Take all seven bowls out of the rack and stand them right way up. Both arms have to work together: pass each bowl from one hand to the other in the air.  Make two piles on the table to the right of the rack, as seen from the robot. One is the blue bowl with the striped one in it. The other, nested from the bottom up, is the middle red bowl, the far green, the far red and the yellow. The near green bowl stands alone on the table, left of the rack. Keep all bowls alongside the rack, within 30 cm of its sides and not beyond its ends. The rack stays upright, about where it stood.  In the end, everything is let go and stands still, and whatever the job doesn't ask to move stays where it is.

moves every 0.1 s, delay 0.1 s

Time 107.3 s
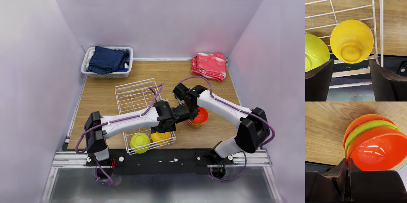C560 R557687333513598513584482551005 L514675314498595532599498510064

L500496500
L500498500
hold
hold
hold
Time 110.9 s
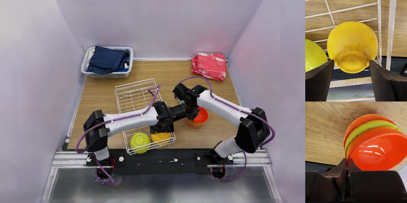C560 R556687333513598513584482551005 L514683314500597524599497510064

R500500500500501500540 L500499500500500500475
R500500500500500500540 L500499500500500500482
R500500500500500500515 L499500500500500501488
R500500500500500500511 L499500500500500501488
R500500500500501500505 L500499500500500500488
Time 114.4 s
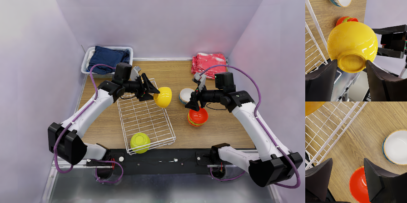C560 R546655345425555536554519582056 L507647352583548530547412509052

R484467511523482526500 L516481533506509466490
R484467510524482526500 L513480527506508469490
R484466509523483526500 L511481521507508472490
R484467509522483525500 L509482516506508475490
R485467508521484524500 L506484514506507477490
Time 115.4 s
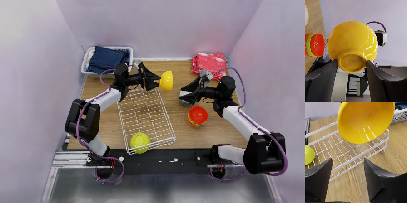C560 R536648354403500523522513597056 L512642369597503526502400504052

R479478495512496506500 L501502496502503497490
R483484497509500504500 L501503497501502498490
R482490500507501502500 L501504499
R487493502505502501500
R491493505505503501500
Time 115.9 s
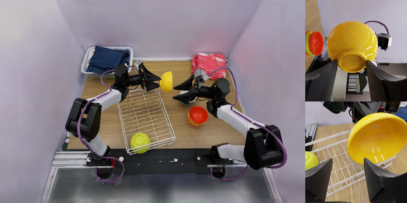C560 R527643351401493514514507599056 L512643368597501523500400504052

R492493507505503501500
R491492506505503501500
R490492506505502501500
R493490506506503501500
R494489506506502501500
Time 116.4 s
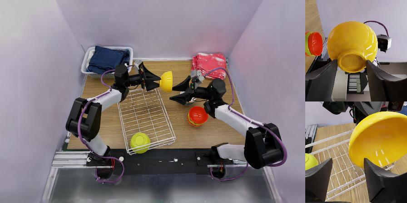C560 R523645351401494515515508599056 L512642368597500523499400502052

R493488506506502501500
R493488506507502501500
R495488505507502501500
R498489505506502501500
R499488505506502501500
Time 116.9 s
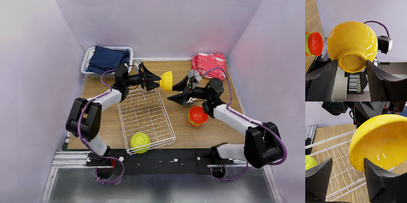C560 R521645351401494515515508599056 L512642368597500523499400502052

R499488505506502501500
R499488505507502501500
R500489504506501501500
R500492502504501501500
R500496500
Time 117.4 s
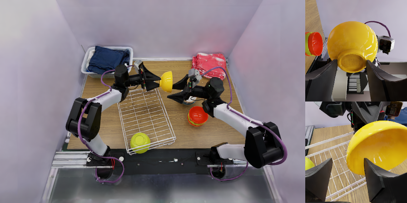C560 R521643353402493517517505599056 L512642368597500523499400503052

R500497500
R500497499
R500497499
R500498499
R500498499
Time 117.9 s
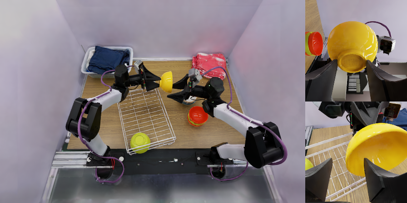C560 R521642353402493518517504598056 L512643368597500523500400503052

R500498499
hold
hold
hold
R501500499500499500460
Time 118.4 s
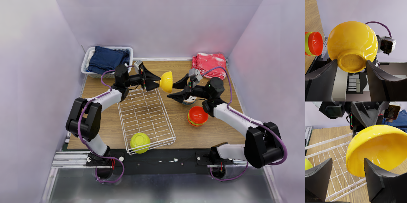C560 R521642353402492517517503598056 L512643368597500523500400503052

R500500499500499500460
R500500499500499500460
R500500499500499500482
R500500499500500500488
hold
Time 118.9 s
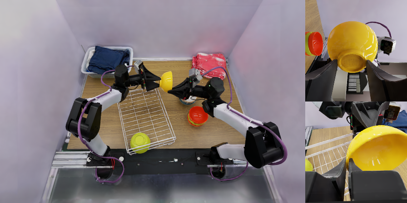C560 R521642353402492517517503598005 L512643368597500523500400503052

hold
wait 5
L500499499501500500514
L500499499501500500512
L500499500501500500511
hold
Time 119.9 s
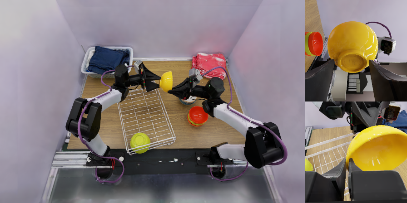C560 R521642353402492517517502599005 L512643368597500523500400503064

hold
hold
R506505498496503494496 L487499497505498503500
R511509495492507488496 L474499494509497505500
R516511493490510482496 L463498491515494509500
R519511495490512479496 L457495488520492511500
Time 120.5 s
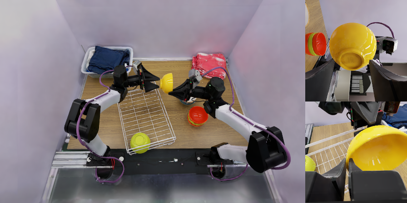C560 R522643351402498520519506598005 L509644368597502526502400499064

R520516497488513476496 L459496484522493513500
R521525496485514475496 L461501482522493514500
R521530493483514474496 L463505484521493515500
R523529491483514474496 L463508485520493515500
R523525490485513474496 L464508486520493515500
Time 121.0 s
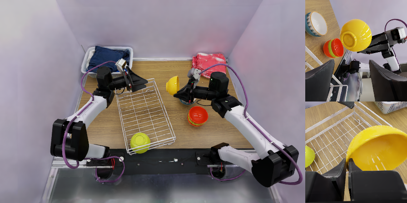C560 R528645348409525533537511592005 L493640363592506539518406471064

R525521491486513474496 L464508486520492515500
R525519490487513474496 L465508486520492515500
R525519491487513474496 L465507486520492515500
R525520491487513474496 L465507487520492515500
R525522492486514474496 L465507488520491515500
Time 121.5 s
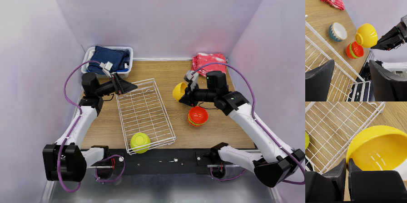C560 R535650344426555539553512584005 L479639358585507552538423449064

R526523493485514474496 L466507487519492514500
R526521493485515475496 L467506486519492514500
R526520493485516475496 L468505486519493514500
R526519492485516476496 L469505486520494514500
R526519491486516476496 L470505485520494514500
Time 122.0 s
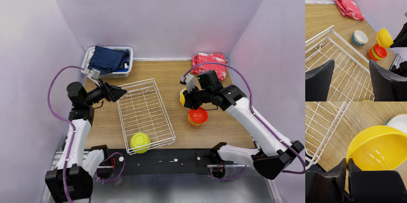C560 R542656340449577538566506575005 L466639355576505565557445438064

R526518491486516476496 L470504485520494514500
R526519490486516475496 L471501486520495514500
R525518491486516476496 L473498487521496513500
R520514493490513481496 L483498491515499510500
R520513493490512482496 L487499491513500509500
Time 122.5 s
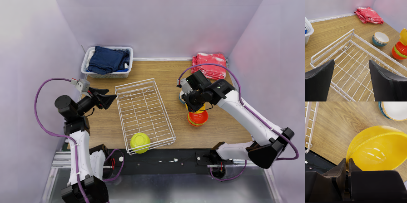C560 R549663336480594529578497563005 L451640349565499576573474437064

R519512493491511483496 L489497492512500508500
R516510495492510485496 L490499493510500506500
R513510495493508486496 L491499494509500505500
R511508496494507488496 L493497494507501504500
R510506497495506490496 L492498494506500503500
